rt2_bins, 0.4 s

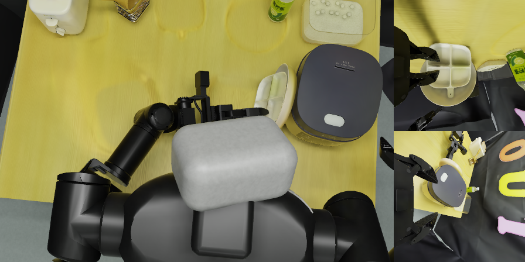R 261 -450 282, 74 30 -60, 38 -92 0, 92. L 321 -141 80, 20 -92 -34, -5 -35 93, 27. Camera 60 37 1268, 16 1 -99, 8 -100 0

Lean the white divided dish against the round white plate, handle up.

0 128 128 128 128 128 128 0 118 170 144 128 128 128 179
